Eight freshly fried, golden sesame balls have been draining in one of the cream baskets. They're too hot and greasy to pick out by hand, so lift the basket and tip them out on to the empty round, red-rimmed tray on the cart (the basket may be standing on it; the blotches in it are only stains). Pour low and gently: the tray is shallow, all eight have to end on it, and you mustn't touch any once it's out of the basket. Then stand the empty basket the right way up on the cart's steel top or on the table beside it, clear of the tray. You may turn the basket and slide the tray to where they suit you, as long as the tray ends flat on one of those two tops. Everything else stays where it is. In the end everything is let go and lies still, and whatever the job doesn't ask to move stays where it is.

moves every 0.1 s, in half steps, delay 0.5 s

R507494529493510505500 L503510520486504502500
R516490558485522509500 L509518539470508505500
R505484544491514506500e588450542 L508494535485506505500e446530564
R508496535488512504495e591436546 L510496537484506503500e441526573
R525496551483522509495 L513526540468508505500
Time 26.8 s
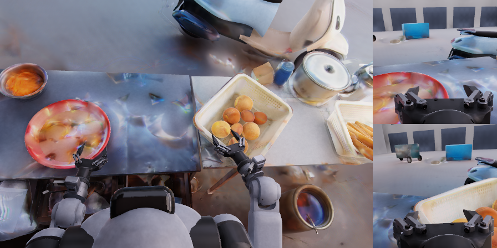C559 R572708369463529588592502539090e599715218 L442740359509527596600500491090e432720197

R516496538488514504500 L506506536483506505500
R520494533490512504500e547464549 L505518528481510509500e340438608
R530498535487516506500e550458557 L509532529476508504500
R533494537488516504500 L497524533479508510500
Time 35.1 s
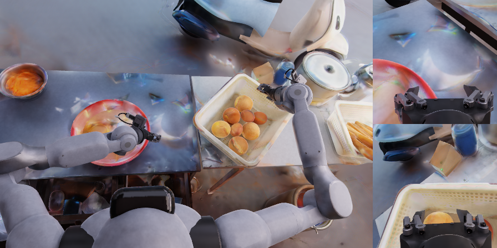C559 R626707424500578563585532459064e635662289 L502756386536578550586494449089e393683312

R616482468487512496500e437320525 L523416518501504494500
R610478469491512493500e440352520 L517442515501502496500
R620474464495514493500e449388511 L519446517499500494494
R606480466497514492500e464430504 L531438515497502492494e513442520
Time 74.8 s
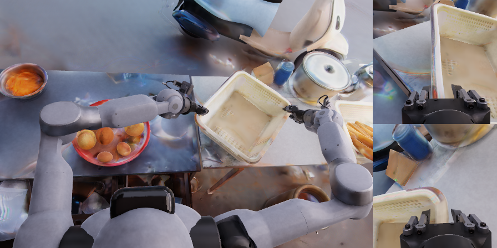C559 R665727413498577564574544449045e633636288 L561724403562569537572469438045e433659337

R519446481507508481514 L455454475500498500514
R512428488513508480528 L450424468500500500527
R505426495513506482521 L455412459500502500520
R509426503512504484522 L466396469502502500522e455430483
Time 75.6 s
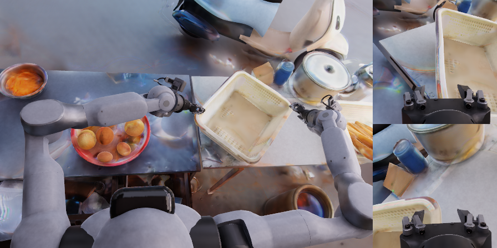C559 R671716409512573567576536446073e637640276 L551714399561570538573469440072e423653334

R497488505 L500482500e497480494
Re500494500 Le497488496
Re498490502
hold
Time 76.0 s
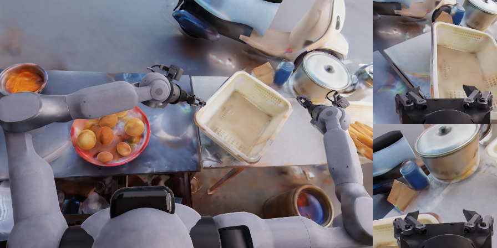C559 R674703410522567571578532446089e639645270 L546694396561570538573469439088e417641331

hold
hold
hold
hold
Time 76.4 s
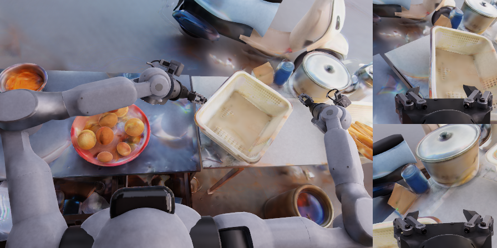C559 R675700411523566572578531446089e639645269 L546690396561569538573469439089e417637331

hold
hold
hold
hold
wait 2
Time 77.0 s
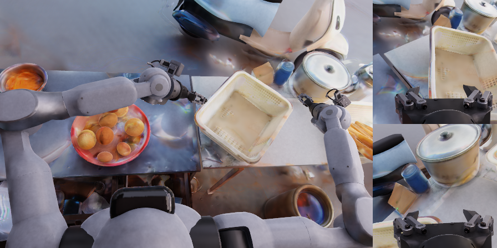C559 R674700411523566572578531446089e639644269 L546690395561569538573469439089e417637331

hold
hold
hold
hold
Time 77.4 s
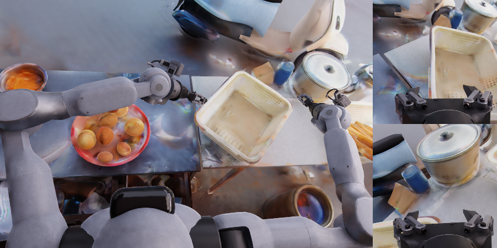C559 R674700411523566572578531446089e639644270 L546690395561569538573469439089e417637331

hold
hold
hold
hold
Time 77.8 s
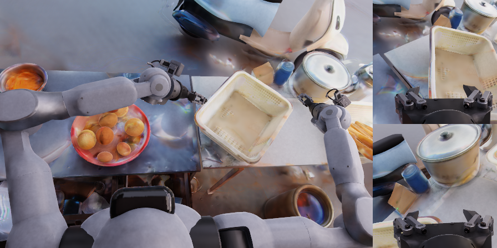C559 R674700411523566572578531446089e639644270 L546690395561569538573469439089e417637331

done
